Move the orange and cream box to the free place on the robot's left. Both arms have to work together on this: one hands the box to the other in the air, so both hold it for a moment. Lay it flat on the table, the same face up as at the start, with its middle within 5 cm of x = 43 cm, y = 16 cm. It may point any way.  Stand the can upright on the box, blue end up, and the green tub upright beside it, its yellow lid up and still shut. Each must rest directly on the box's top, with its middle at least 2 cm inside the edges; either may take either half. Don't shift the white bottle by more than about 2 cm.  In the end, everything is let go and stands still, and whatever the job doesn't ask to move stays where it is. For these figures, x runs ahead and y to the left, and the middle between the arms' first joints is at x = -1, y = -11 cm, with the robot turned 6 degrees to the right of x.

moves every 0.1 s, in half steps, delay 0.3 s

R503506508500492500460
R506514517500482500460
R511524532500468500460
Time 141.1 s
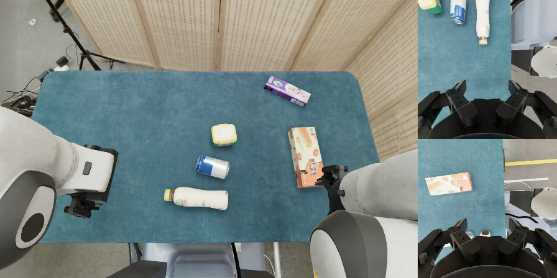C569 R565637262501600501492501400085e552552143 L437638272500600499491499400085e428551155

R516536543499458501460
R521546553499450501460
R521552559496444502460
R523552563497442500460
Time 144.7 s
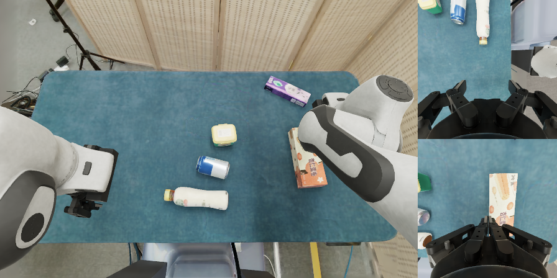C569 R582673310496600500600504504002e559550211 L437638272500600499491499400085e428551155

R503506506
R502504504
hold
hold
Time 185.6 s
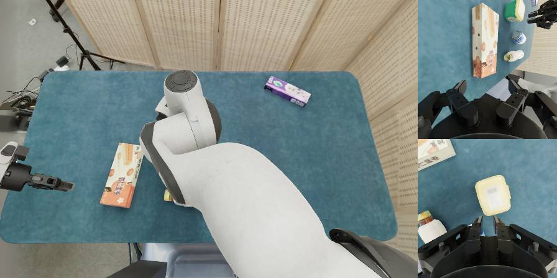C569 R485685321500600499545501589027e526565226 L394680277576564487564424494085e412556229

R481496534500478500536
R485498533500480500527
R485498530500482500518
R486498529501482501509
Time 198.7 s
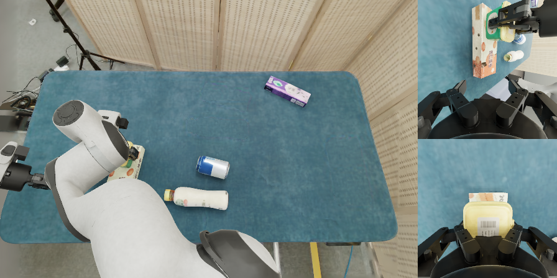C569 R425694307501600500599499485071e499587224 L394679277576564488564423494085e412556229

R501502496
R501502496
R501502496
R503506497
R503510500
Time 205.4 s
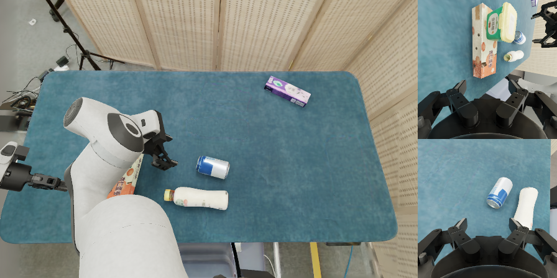C569 R473678306551586501523487404085e500575213 L394679277576564488564423494085e412556229

R529522478507536490500
R519518480505534491500
R514516480506532494500
R511514483503530497500
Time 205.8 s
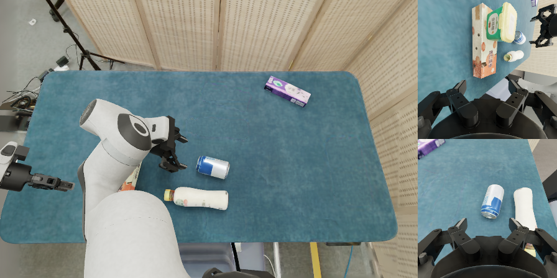C569 R482682305558581495502493400085e499578214 L394679277576564488564423494085e412556229

R505510483501524499500
R504508484500524500500
R504508484500522500500
R504508484500524500500
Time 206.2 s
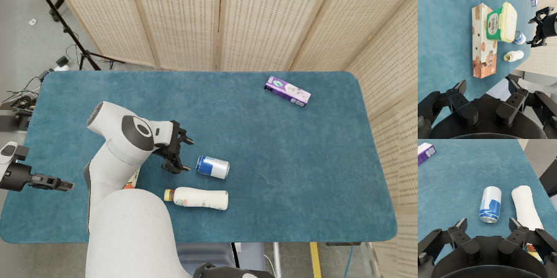C569 R486685304562578492489498401085e497581215 L394679277576564488564423494085e412556229

R505510486500524500500
R501506484499520501500
R498502484497514503500
R495498485497512503500
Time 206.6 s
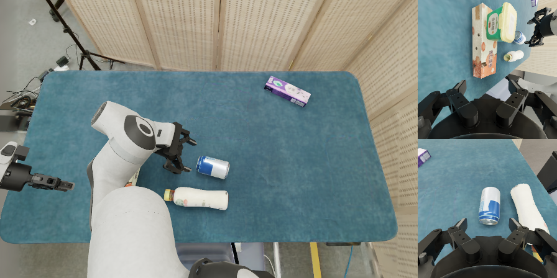C569 R488687304564576489482501402085e496583217 L394679277576564488564423494085e412556229

R493494485496510504500
R491494483496510504500
R491494483496510504500
R494494486497508503500
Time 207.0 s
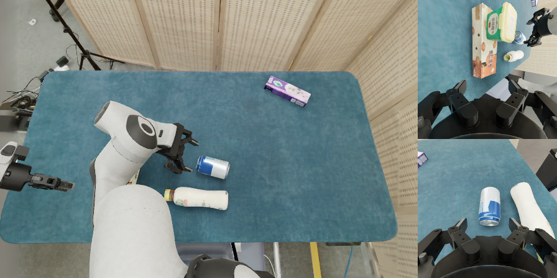C569 R489688304564576488479502402085e496584217 L394679277576564488564423494085e412556229

R497496492497506503500
R498498493
R498498496
hold
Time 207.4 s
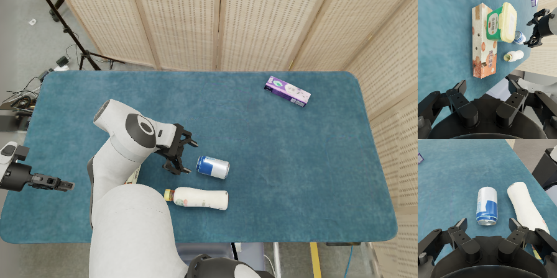C569 R488688303563576485476500403085e496584218 L394679277576564488564423494085e412556229

R497500497
R497500497
hold
hold
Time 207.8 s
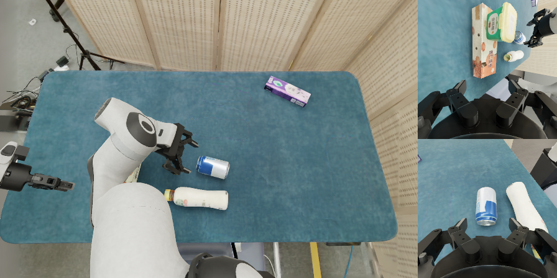C569 R488688303563576483475500403085e496584218 L394679277576564488564423494085e412556229

hold
hold
hold
hold
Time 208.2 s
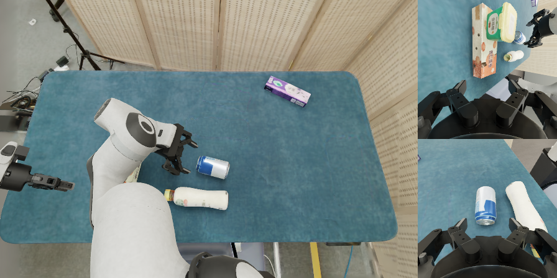C569 R487688302562576483475499403085e496584218 L394679277576564488564423494085e412556229

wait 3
R514514500
R525530499
R541550498
R547562500
R544560500
R540554502
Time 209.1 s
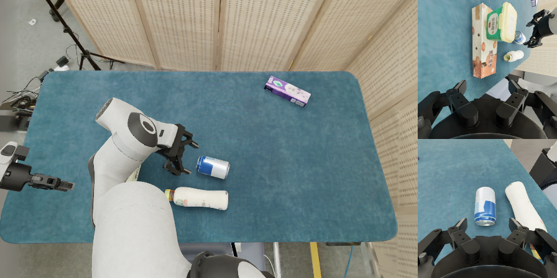C569 R489689302562576482474499403085e496584218 L394679277576564488564423494085e412556229

R533546501504496498500
R527540504504494498500
R524536504504494498500
R520532505504494498500
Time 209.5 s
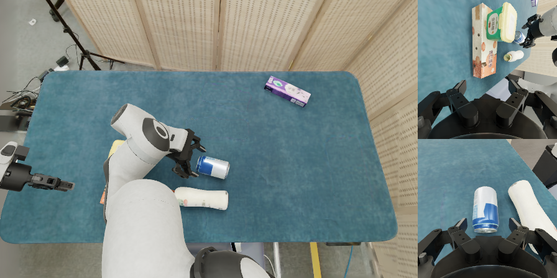C569 R495696301562576481473498404085e497584219 L394679277576564488564423494085e412556229

R517524508504496498500
R516522510504496498500
R516522510504496498500
R517526508504496498500
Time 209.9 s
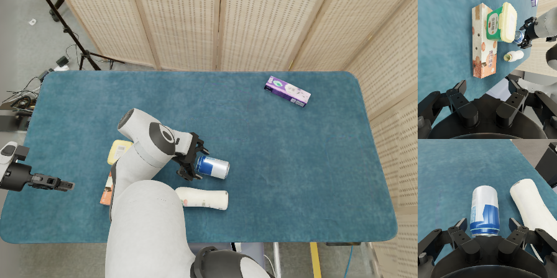C569 R497700300562577481473498404085e497584219 L394679277576564488564423494085e412556229

R517526508504496498500
R513522510504496498500
R512518511504496498500
R507514513504494498500
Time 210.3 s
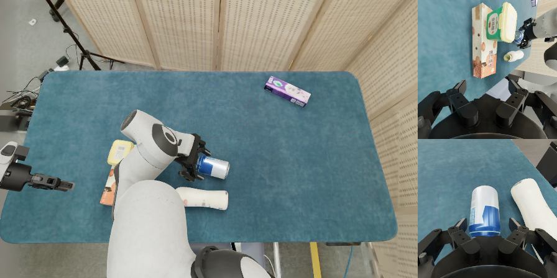C569 R499701299561577481473498404085e497584220 L394679277576564488564423494085e412556229

R507514513504494498500
R507512513504494498500
R507512513504496498500
R506510508
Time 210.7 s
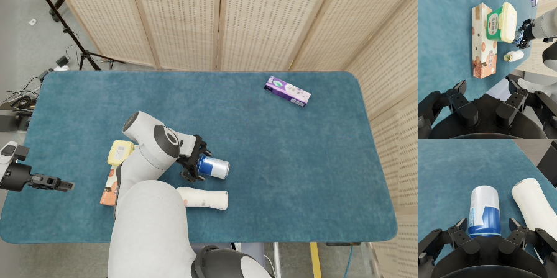C569 R500702299561577481473498404085e497584220 L394679277576564488564423494085e412556229

R504508507
R503504506
hold
hold
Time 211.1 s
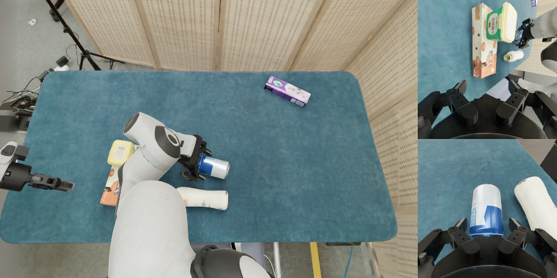C569 R500704300562577483475499403085e497585220 L394679277576564488564423494085e412556229

R501496501
R501496501
hold
hold
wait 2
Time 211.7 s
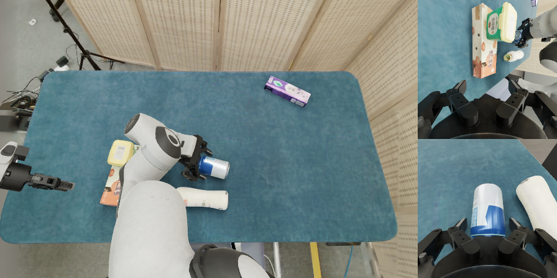C569 R501704301562577484475499403085e496585220 L394679277576564488564423494085e412556229

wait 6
R499500499500500500460
R499500499500500500460
R499500499500500500460
R499500499500500500460
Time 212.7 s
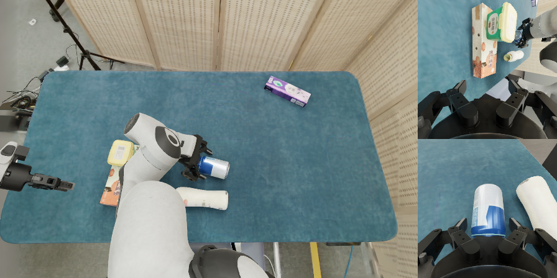C569 R501704301562577484475500403084e496585220 L394679277576564488564423494085e412556229

R500500500500500500460
R501500499500500500460
R501500499500500500460
R501500499500500500460
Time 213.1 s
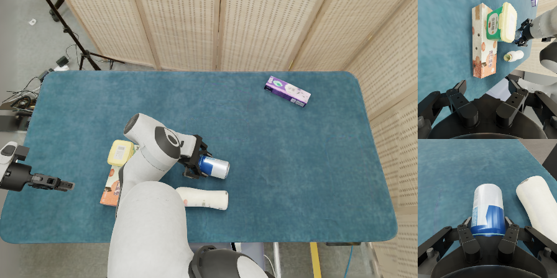C569 R500704301562577484475500403062e496585220 L394679277576564488564423494085e412556229

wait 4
R499480499497498503490
R496458499497498506490
R486430495495492514490
R477404492492488523490
R469386487488480536490
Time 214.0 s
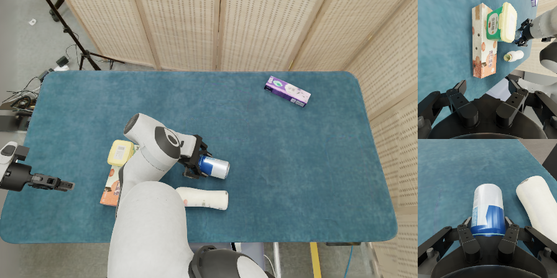C569 R500704301562577484475500403062e496585220 L394679277576564488564423494085e412556229

R464380482485476544490
R463384478484472548490
R458390474483472553490
R450406471481472554490
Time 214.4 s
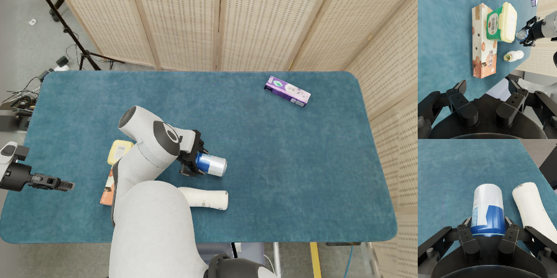C569 R496694301555582485480496402062e501577217 L394679277576564488564423494085e412556229

R441418469480472556490
R429438468481472557490
R417454468483472556490
R407468467483470556490
